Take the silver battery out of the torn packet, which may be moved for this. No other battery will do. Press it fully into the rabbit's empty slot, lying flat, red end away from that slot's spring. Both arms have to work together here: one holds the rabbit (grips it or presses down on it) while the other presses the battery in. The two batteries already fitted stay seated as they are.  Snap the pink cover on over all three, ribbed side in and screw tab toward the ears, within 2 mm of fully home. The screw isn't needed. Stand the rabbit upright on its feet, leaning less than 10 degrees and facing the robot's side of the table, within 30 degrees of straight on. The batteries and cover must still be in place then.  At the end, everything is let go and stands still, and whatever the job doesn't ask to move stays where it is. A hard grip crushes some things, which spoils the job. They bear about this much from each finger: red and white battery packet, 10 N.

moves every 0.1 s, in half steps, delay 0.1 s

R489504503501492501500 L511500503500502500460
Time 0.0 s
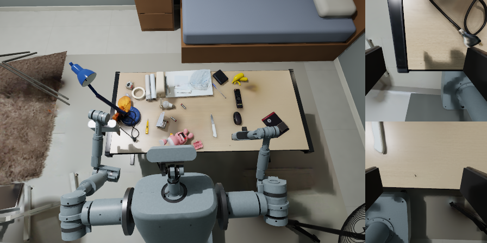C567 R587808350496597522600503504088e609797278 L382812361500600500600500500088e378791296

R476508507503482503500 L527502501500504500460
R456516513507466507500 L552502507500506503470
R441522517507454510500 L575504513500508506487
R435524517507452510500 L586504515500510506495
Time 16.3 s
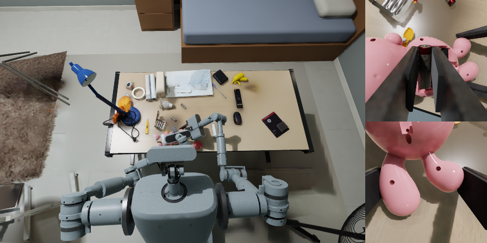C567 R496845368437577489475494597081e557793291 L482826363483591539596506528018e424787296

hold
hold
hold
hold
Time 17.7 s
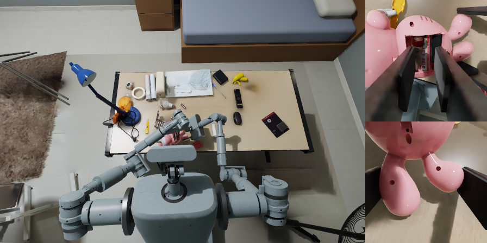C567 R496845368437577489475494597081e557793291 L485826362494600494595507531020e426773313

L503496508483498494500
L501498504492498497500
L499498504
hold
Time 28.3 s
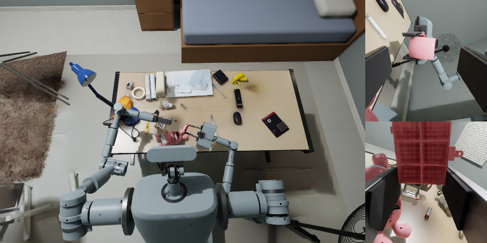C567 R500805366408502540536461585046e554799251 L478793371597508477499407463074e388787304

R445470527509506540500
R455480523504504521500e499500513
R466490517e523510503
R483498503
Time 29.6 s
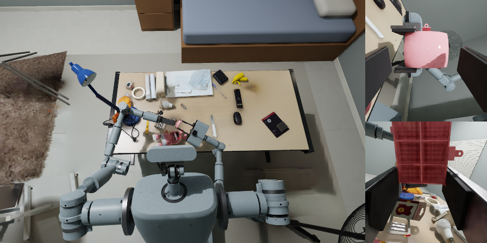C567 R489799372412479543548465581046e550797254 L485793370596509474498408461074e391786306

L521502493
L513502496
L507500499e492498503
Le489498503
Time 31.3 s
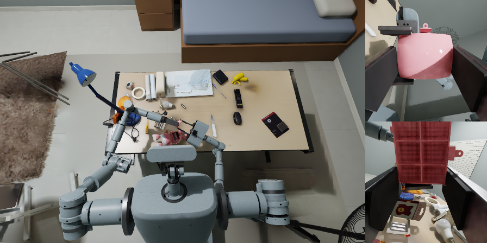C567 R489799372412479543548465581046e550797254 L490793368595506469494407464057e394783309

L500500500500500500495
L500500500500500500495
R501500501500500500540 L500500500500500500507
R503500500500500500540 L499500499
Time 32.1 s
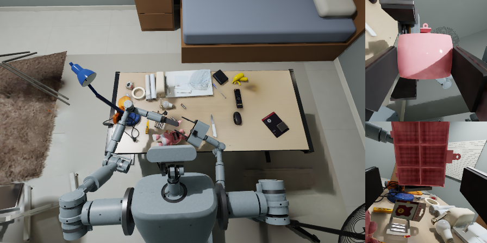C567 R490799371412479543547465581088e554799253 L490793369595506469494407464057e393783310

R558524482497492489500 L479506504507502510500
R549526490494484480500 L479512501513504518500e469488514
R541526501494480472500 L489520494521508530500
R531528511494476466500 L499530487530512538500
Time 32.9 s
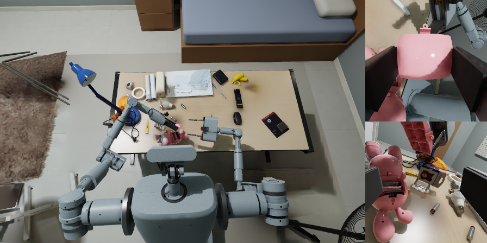C567 R507811370403518515507463593088e582802272 L486802366578554467524427436057e387777316

R524526521493474462500 L507528484533512541500
R521526518493474465500 L507526484531514540500
R510536513494474463500 L504528487530514538500
R500546508494476460500 L503528489528512540500e547494507
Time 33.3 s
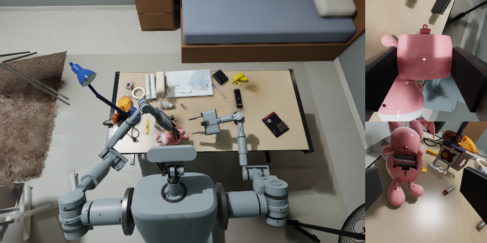C567 R511818373411545493478471593088e589796293 L487809363554581477536454419057e392775319

R476562493493482462500 L504530490528512540500e559498500
R452574483493488465500 L508532489530514538500
R449568477494492475500e441496509 L503542492531514540500
R453556479497496483500e441500497 L500550497531514542500e564508484
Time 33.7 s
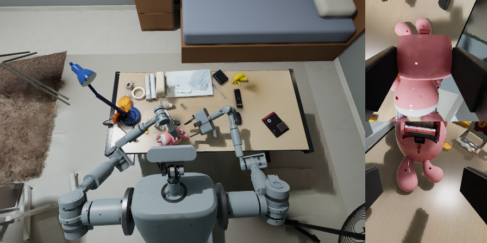C567 R505833371429567479460485591088e585791304 L487816362524597495537486408057e402773320

R466534486499498493500 L500540500523510531500e564518470
R482518493 L506526494511504517500
R493508499 L501512496506502508500
Le508506492
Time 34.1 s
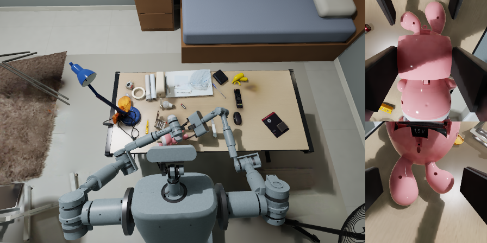C567 R499839368433570478458489590088e578791303 L487823362504600508532507406057e411774318

Le506506492
hold
hold
hold
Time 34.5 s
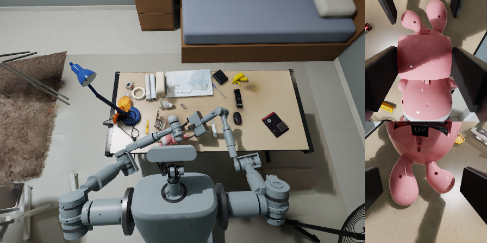C567 R499840368433570477458489590088e578791303 L487823362503600509532508406057e412775317

R496508499 L500502500
R492514497 L499506499501502499500
R487516496 L497512497e510528467
R486518494 L497516494501502496500e513534459
R489512494e475502492 L503514492
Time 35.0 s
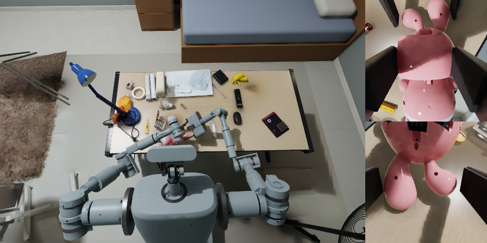C567 R497842368432570478459489590088e577791303 L486824362505599510531509405057e412777314

R492508497e472500492 L499510496
R492502500 L499506499
Le506508489
Le506508489
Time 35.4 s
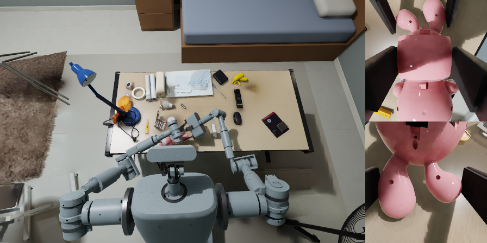C567 R495844367433571478458489590088e573792302 L486826361506599510531508405057e413780311

hold
hold
hold
R501498499501498501495
R501498499501498501495
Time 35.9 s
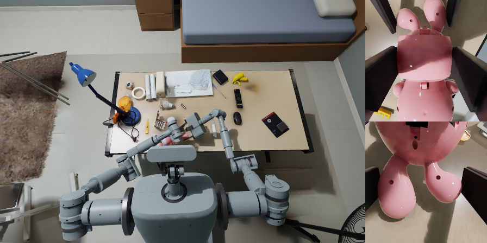C567 R495844367433571478458488590087e573792302 L486826361506599510531508405057e413781310

R501500499500500500495
R500498497500500500495
R499500499500498500495
R500500500500498500495
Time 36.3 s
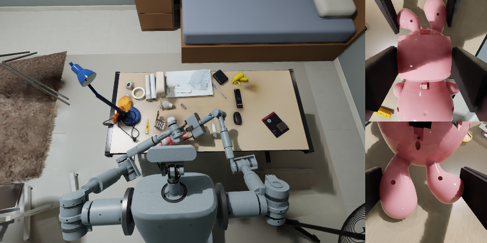C567 R495844367433570477458488590082e573792301 L486826361506599510531508405057e413781310

R501498499500500500495
R501500499500500500507
hold
hold
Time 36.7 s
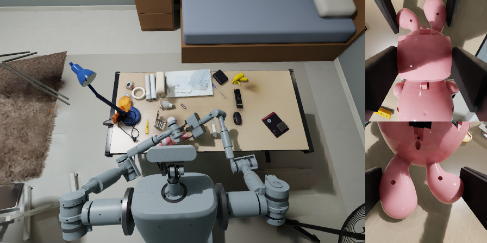C567 R495844367433571477457488590082e573792301 L486826361506599510531508405057e413781310

L500502500503500500500
L499506499
L497510500
L497512500503502500500
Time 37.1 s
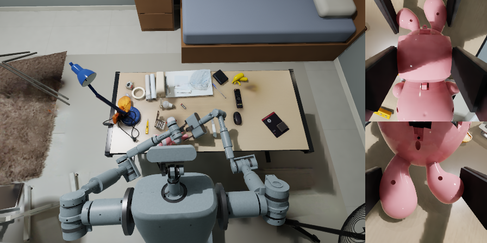C567 R495844367433571477457488590082e573792301 L486827361506599511531509405057e413781309

L497508500e504512482
L497506500e510512482
L500504497
hold
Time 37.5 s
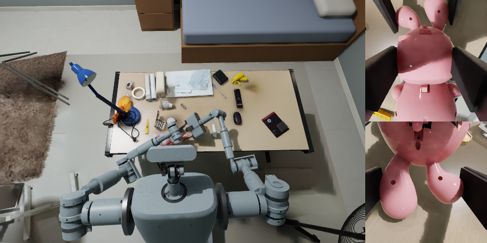C567 R495844367433571477458488590082e573792301 L486828361506599512530510405057e413783307

hold
hold
L500498500500500500514
L500496500500500500509
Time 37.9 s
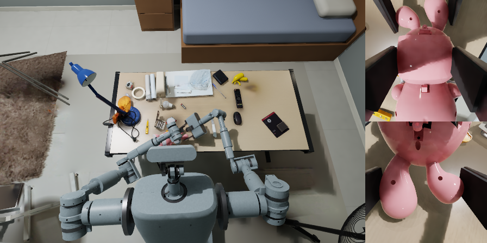C567 R495844367433571477458488590082e573792301 L486828361506599513530510405062e414783307

L503488500
L504480499
L506480500
L506484500
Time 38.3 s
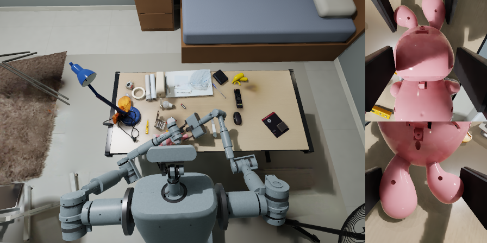C567 R495844367433571477458488590082e573792301 L486827360506599512530510405066e414783307

L503492500
hold
hold
hold
L500500500500500500460
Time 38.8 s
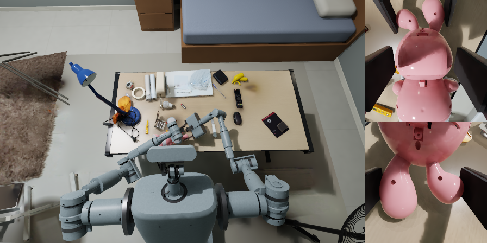C567 R495844367433571477458488590082e573792301 L486825360506599512530510405066e415782308

L500500500500500500460
L500500500500500500460
L500502500500500500469
L497506500500500500485
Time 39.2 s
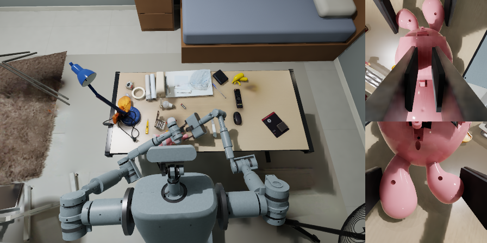C567 R495844367433571477458488590082e573792301 L486825360506599512530510405007e415782308

L497508500
L497512500
L497512500
L496510499
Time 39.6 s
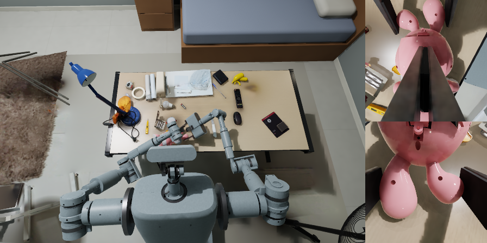C567 R496844367433571478458488590082e573792301 L487826361507599512530510405000e415782308

L496510499
L497508500
L499506501
L499504501
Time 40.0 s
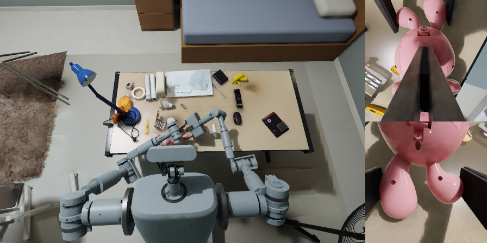C567 R496844367433571478458488590082e573792301 L486827361507599512530510405000e414783307

L499502499
Le506504492
hold
L500504500
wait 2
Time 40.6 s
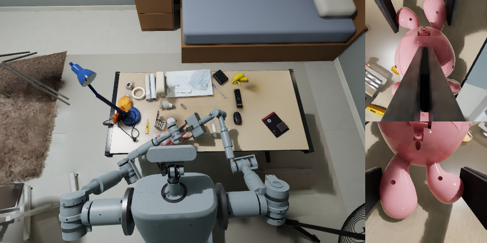C567 R496844367433571478458488590082e573792301 L486827361507599513530510405000e415783306

L499492499
L497480497
L490460496
L486444494
R497484500499502499500e482500496 L443434503
R497468500496504499500e477500494 L402426510
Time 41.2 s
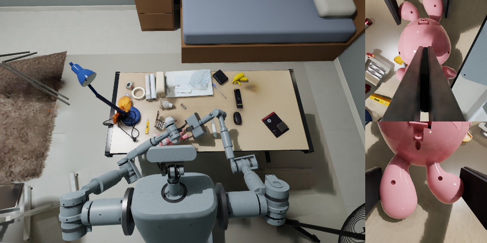C567 R496844367433571477457489590082e573792301 L481819359506599511530509405000e413783308

R492446497492510503500 L387430511
R492432497490514504500 L387434511
R490420496489516506500 L380446510
R489412494487518507500 L374458510
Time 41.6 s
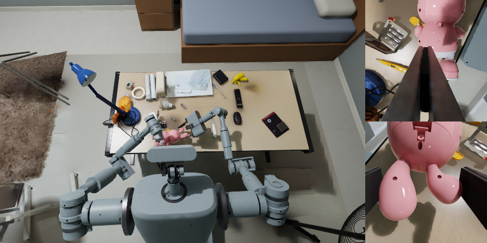C567 R494831366430568478465494593082e569792300 L457804361506599511530509405000e401782311

R487410496486518509500e469498492 L371468507
R487410493486516509500e466494494 L370470509
R484412493486518509500 L402478507
R483416492486522509500 L436486504
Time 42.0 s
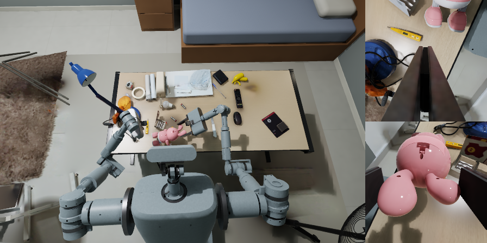C567 R492812364424562481478503597082e564791298 L430796362506599511530509405000e386782311

R480432489492522508500 L470496501e503506492
R480448486493522507500 L493500501e521508493
R479454484493524507500 L504498501
R476454484496528507500
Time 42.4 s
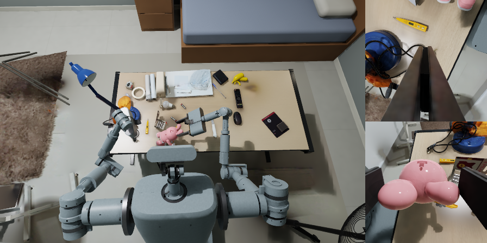C567 R488798362418556490494510599082e558793292 L425794363506599512530510405000e384782310

R480466486496538501500e490522434
R483476489496546499500e498524422
R489486489497550494500 Le521506493
R490490490496554493500 Le524508493
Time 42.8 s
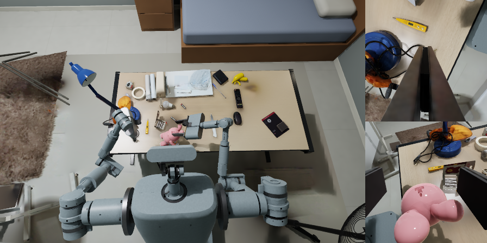C567 R484790360418555515526513596080e554796277 L425794363506599512530510405000e385783310

R490492490493556493500e493512422
R490494490493558490500e501510436
R491502489491554489500
R490500490489552492500
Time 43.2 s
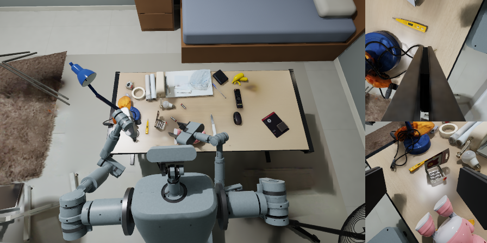C567 R483789359436562545566514574080e550798261 L425794363506599512530510405000e387783309

R489500489486550492500e465488485 Le520506494
R489500489484550490500e473490510 Le520506494
R492502494486550489500
R489500494486550492500
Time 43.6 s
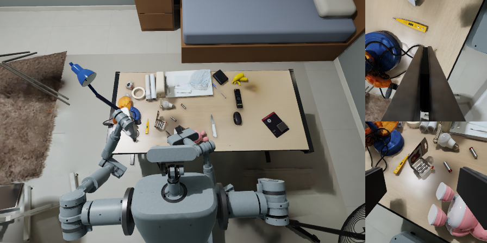C567 R482790358463572559591514539080e541795257 L425794363506599512530510405000e389784309

R489500494489534494500e485490552
R493496499493520496500e506500562
R500498503497512497500
R499496504
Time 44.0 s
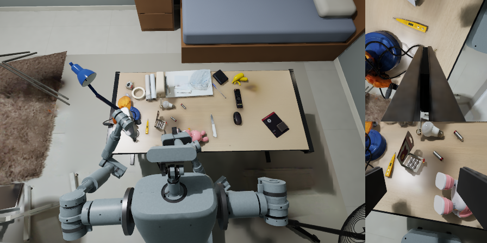C567 R480791357480578559598513516080e535792263 L425794363506599512530510405000e389784309

hold
hold
hold
R513506501504490501514
R527512504506480503509
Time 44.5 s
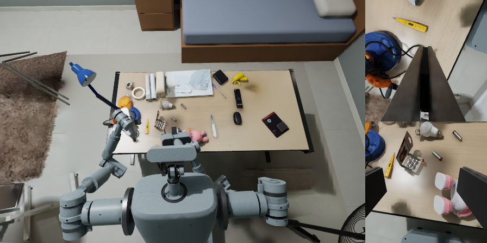C567 R480791357479578559598513517083e538793265 L425794363506599512530510405000e389784309

R555526507507466501500e623548532
R575534510513454501500e670556534
R592540515516450501500
R592542513514450503500
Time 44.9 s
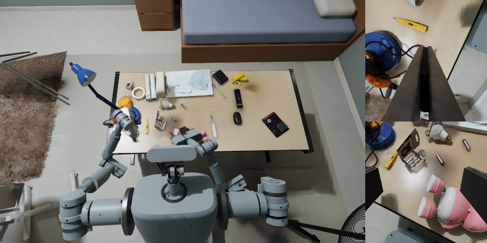C567 R491795358459572556587513547089e563801268 L425794363506599512530510405000e389784309

R593542514513450501500
R593544511513450501500
R592542513514450503500
R592542513513450501500
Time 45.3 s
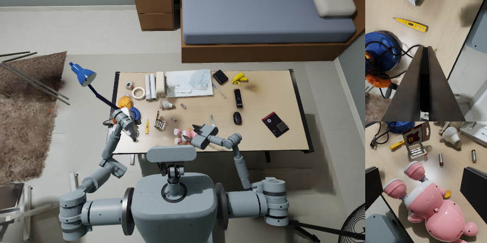C567 R508803360436565542560507579089e598802268 L425794363506599512530510405000e389784309

R589542513513452501500
R586544513513452501500
R588560511513450501500
R588574514513448504500
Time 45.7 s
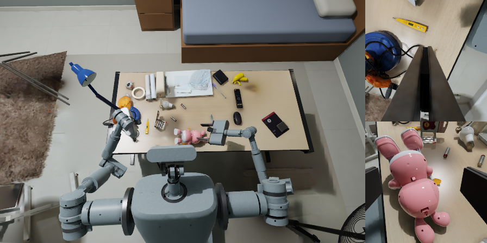C567 R527813362423560521524498597089e619796271 L425794363506599512530510405000e389784309

R585580514513450504500
R581578513513452504500
R558556510508466503500
R537534511506478500500e485494541
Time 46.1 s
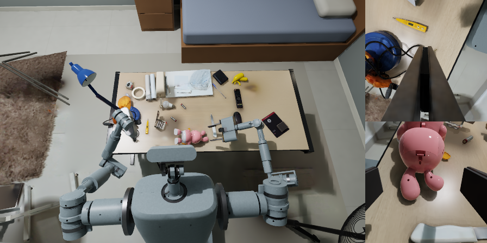C567 R545830364418557496487488598089e624792281 L425794363506599512530510405000e389784309

R517518506503490500500e484500521
R501502504
hold
hold
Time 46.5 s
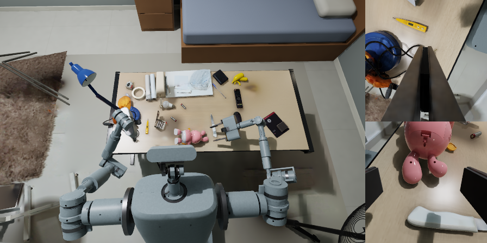C567 R548833364418557491479486597089e622791285 L425794363506599512530510405000e389784309

hold
R472518500500498500500
R442534502499494499500
R443532497
R456526496
R479514496e472512494
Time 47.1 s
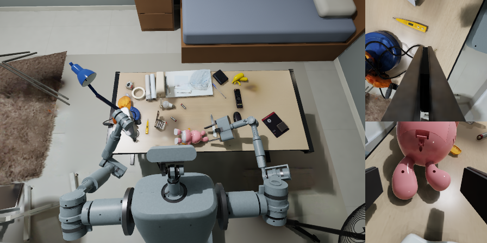C567 R538838365419557489478487597089e616793288 L425794363506599512530510405000e389784309

R496504499e483508494
hold
hold
hold
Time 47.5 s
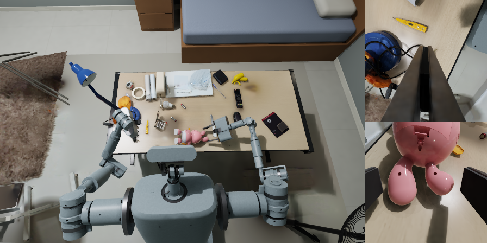C567 R536840364419557489478487597089e613794287 L425794363506599512530510405000e389784309

R494504497
R489510497
R483512497
R480512497
R486510497e477508494
R490508499e477508494
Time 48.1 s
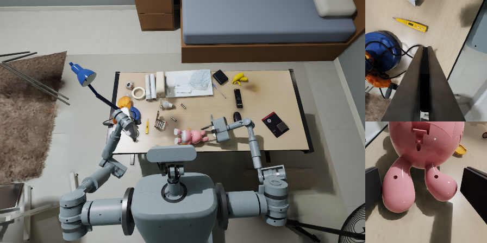C567 R533842364419557489478487597089e611795287 L425794363506599512530510405000e389784309

R492502500
hold
hold
hold
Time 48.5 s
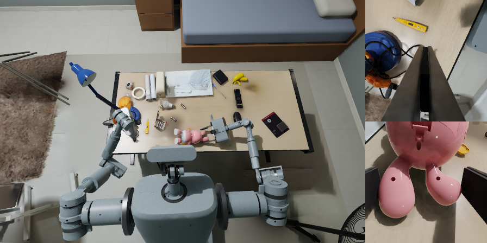C567 R532843364419557489478487597089e609795286 L425794363506599512530510405000e389784309

R501502499499500501495
R500502497499500501495
R501502499500500500494
R501500499500500500494
R500500500500500500494
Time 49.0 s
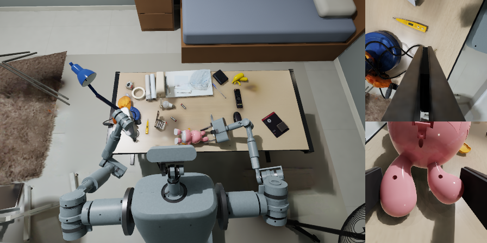C567 R532844363419557489478487597082e609796286 L425794363506599512530510405000e389784309

R500500500500500500495
R500500500500500500495
R500500500500500500507
hold
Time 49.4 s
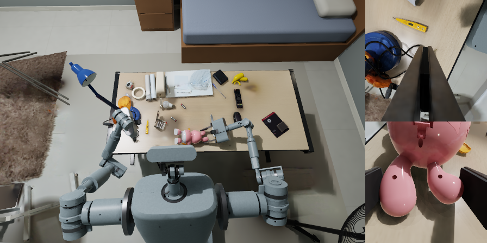C567 R532844363419557489478487597082e609796286 L425794363506599512530510405000e389784309

hold
hold
hold
R499486499497500500500
R499470499496500499500
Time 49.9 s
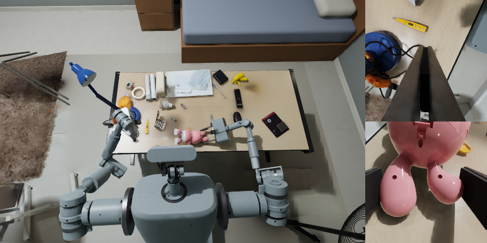C567 R532843363419557488477488597082e609796286 L425794363506599512530510405000e389784309

R494450497492500500500
R493432499489502500500e483498514
R490420499487504499500e477500514
R486410500486506500500
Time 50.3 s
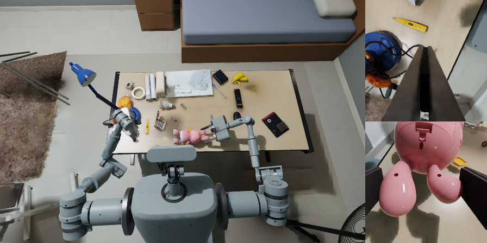C567 R532832362419557485478496598082e608795289 L425794363506599512530510405000e389784309

R487410499486506500500
R489410497486506500500
R486412497487508501500
R483414497487510501500e466498517
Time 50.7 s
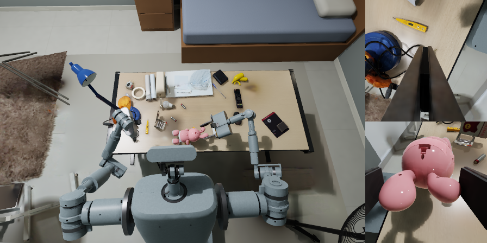C567 R529812361419555482484508598082e605794293 L425794363506599512530510405000e389784309

R480432494490514501500e462506504
R476444496494516503500
R476452490494520500500
R476454490494524500500
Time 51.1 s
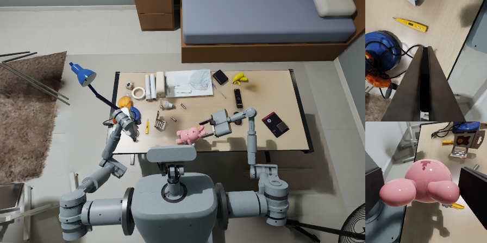C567 R524798360417554487495515599082e599795292 L425794363506599512530510405000e389784309

R479466490496534499500
R483476494496546496500e469526435
R486484494496550493500e465526428
R486488494496552493500
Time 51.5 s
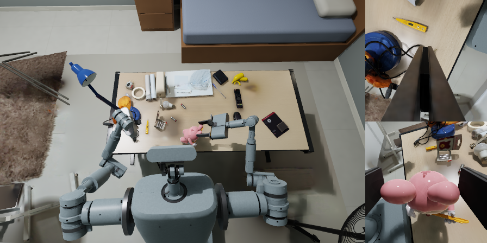C567 R520791359418556511525518595082e594799282 L425794363506599512530510405000e389784309

R489492494494554492500
R489494494493556490500
R489496492490554490500
R490498493489552492500
